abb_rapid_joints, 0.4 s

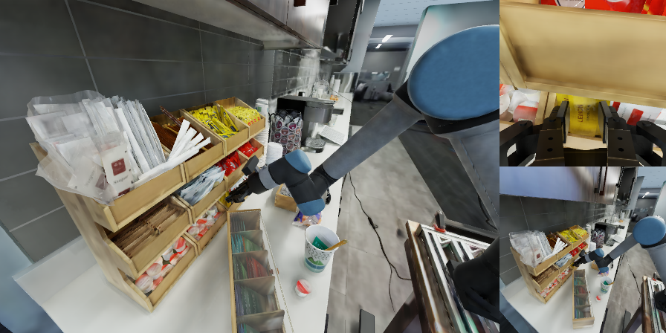R joints -190 -50 110 -198 -73 -15, 740 82 82, 76 17 -63, 22 -97 0, 26. Camera 418 536 504, 42 -77 -47, -87 -49 2
MoveAbsJ [-189.9,-50.0,109.5,-198.1,-72.5,-14.8], vmax, fine, tool0;
g_MoveTo 26.1;

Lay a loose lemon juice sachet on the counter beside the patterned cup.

MoveAbsJ [-191.8,-44.2,113.8,-225.4,-68.2,-9.7], vmax, fine, tool0;
g_MoveTo 0.2;
